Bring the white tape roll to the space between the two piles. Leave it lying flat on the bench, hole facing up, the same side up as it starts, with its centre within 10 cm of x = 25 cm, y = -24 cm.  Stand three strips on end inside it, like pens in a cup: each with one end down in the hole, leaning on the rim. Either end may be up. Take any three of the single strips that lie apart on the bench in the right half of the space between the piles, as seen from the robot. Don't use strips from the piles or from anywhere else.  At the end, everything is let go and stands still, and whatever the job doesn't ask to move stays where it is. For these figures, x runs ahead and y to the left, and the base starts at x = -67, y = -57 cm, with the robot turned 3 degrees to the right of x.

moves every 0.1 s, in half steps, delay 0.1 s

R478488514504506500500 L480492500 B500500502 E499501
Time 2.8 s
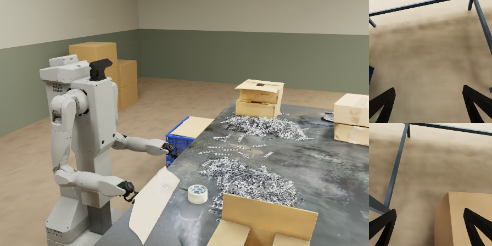C520 R458773624569561461461485409090e322742694 L517772768577561481463519409089e371742816 E500533

R457478531507510501500 L460490502
R442474544512512502500 L444488500
R439484552514512503500 L434498504
R440482549512514503500 L434496502
R463488531507508501500 L458500503
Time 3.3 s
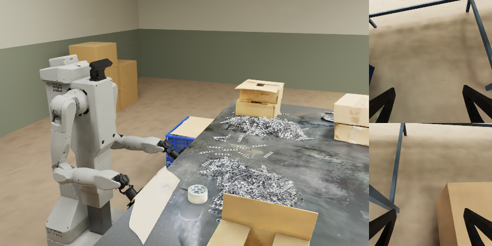C520 R446765632564564457451490413090e317743704 L506765767578560481463518409089e364742817 E500533

R466486532509508501500 L458498503
R451482534512510502500 L448494505
R442470542512514502500e465492552 L439482500
R462490538510508502500e470494526 L452502500
R468484533508506503500 L451500501
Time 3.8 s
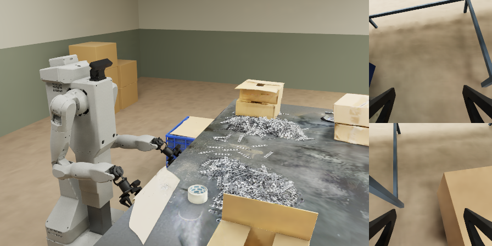C520 R437759638560566456444496417090e311742713 L497761767578560480463518409089e355741819 E500533

R460468530510510502500 L442488501
R461456527507506501500 L442480496
R464450517504506505500e433486383 L437476490500508506500
R467442514505506507500e456486390 L437460483501514508500
R482430510502504506500e482490401 L453434470500520506500
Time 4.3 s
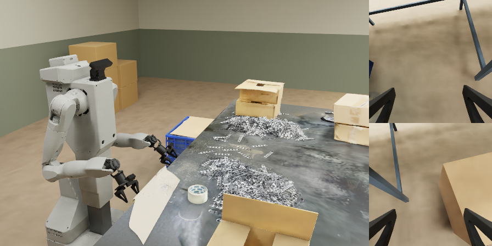C520 R428750644554572456436501423090e300739701 L482753763575562477459516410089e346739820 E500533

R495430504502502504500 L469432467501524508500
R506434498 L480428463502526510500
R504438500501502502500 L483418464505526511500e454472278
R505436502499500498500 L475408450503528518500e462460266
R503456501502502504500 L469428448500526520500e462442297
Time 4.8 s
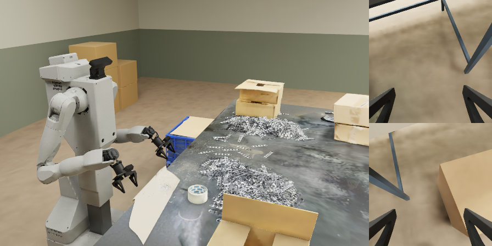C520 R427736644553572455434501425090e299734690 L478739756568565464442516420089e346735816 E500533

R502454504504502505500 L467422447500528522500e493440360
R501448502503502501500 L464420446501532523500e514440394
R502458504502502506500 L471442458501524517500e505436424
R501456502503502507500 L478434459499524513500e524440470
R501448502503502501500 L480426458499524513500
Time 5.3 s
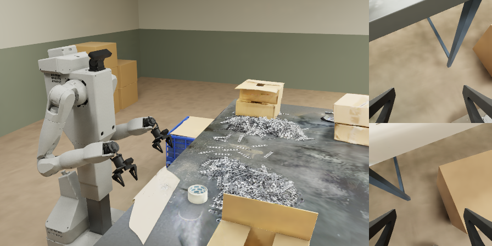C520 R427727645550574455433501426090e300722693 L472724746551571452426507433089e347724798 E500533

R502456504504502505500 L493448477502516506500
R502454504503502507500 L500442485505514502500
R501448502503502501500 L487438464502522510500
R501456502502502506500 L493454473502518506500e519438488
R501454502503502507500 L512444477505514502500e528438479
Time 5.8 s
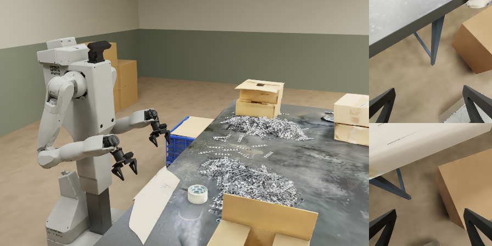C520 R427717645549575455431501428090e301710695 L470710737537574444415503447089e354713798 E500533

R501448502503502501500 L505444450506518508488
R503456503504502505500 L504460457504514505488
R503452501503504507500 L527452467506512500493
R501448502502504506500 L522462458508514503488e542436471
R502444504503502501500 L524464442510518504488e552434463
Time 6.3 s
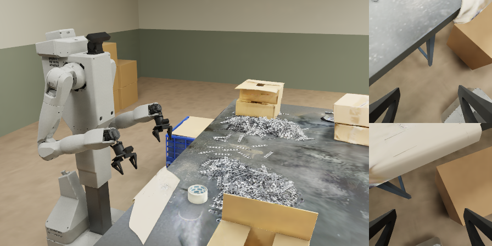C520 R427708645546576455429501430090e303699698 L471702726524578443408499460071e363701794 E500533

R501462502504502505500 L526466463506508500493
R500470500502502506500 L513474473502508499500
R503464501502502506500 L510480468505510502488
R503454503 L516478456509512505488
R503456501503502503500 L524466453507512501493
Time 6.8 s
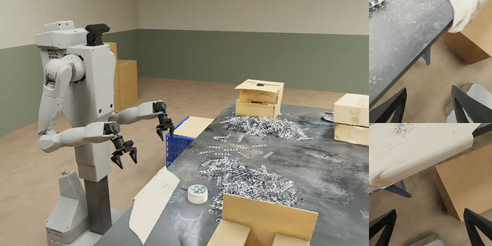C520 R427701645544578455428501431090e304689701 L475697717519580444406499466055e370690788 E500533

R502470499 L522468475504508498500
R501474502 L513482486504506500488
R501478502 L508494484505506502488
R501480502 L508498484507506501493
R501480502502500504500 L509490485504506500500
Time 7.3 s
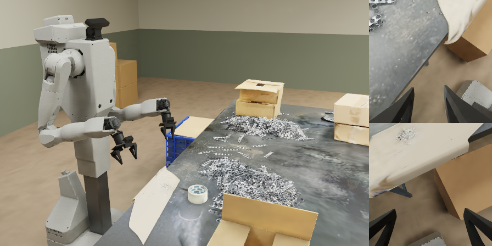C520 R427695645543578455427501432090e305681702 L479691710515582445404499473039e378681785 E500533

R501486502 L511488489
R501486502 L505494491503502501500
R503486501 L505496491503504501500
R503488501 L505498491
R501488502502500504500e505484507 L507498491504504500500e510480494
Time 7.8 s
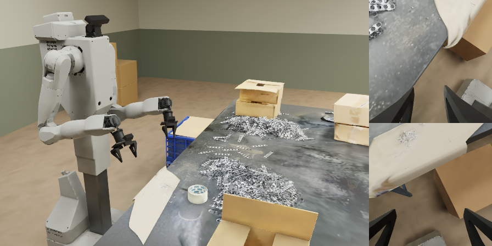C520 R427692645542579455426501432090e305677703 L481688706513583445403500476039e382676783 E500533

R503490501 L502500495
R503494501
L499504503
L497508503
L497506503
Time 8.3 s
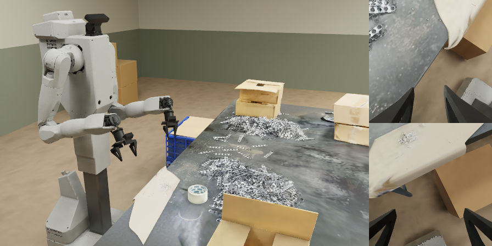C520 R427691645542579455426501432090e306676703 L482687705512583446402500478039e384674782 E500533

L499504503
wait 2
R500500500500500500500 B504498500
B509495500
B513493500
B516491500
B517490500
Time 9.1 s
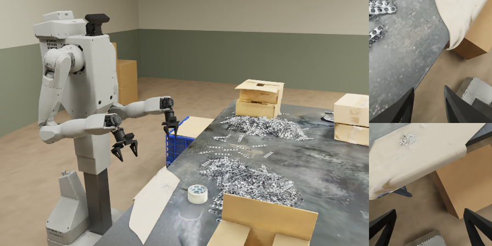C520 R429691643542579455427501432090e307676701 L484688703512584446402500478039e385674781 E500533

B517490500
B517490500
B517490500
B517490500
B517490500
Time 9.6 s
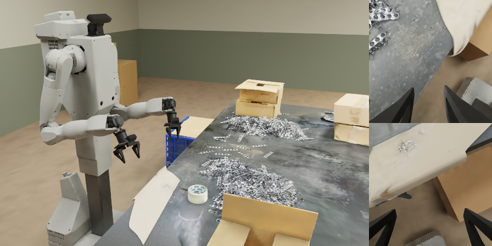C520 R432691639542579455426501432090e311676697 L487688699512584446402500478039e389674776 E500533

B517489500
B517489500
B517489500
B517490500
B517490500
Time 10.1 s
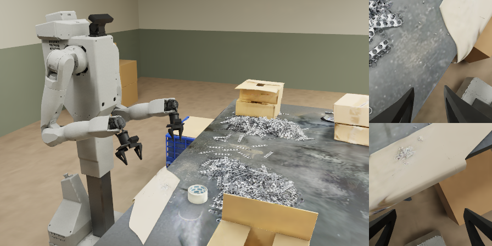C520 R436691633542579455426501432090e315676692 L491688694512584446402500478039e393674771 E500533

B517490500
B518490501
B518490500
B518490500
B517490500
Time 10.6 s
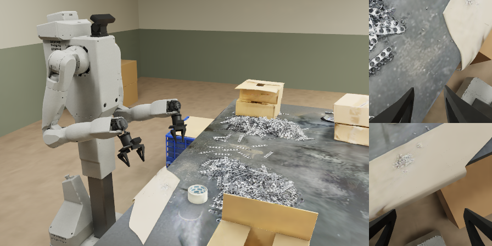C520 R440691629542579455426501432090e318676687 L494688689512584446402500478039e396674767 E500533

B517490500
B517490500
B517490500
B517490500
B517489500
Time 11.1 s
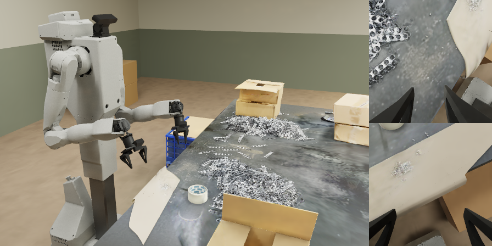C520 R443691624542579455426501432090e322676683 L498688685512584446402500478039e400674762 E500533

B517489500
B517489500
B518490500
B518490500
B517490500
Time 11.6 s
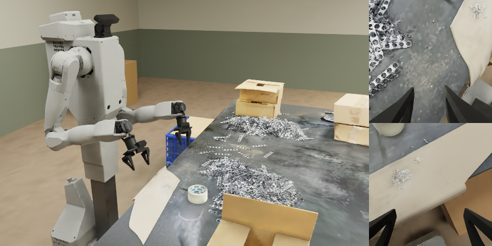C520 R447691619542579455426501432090e325676678 L502688680512584446402500478039e403674757 E500533

B517490500
B517490500
B517490500
B517490500
B517490500
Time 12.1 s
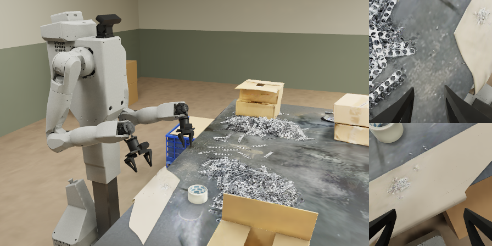C520 R451691615542579455426501432090e329676673 L506688675512584446402500478039e407674752 E500533

B517490500
B517490500
B518490500
B518489500
B518489500
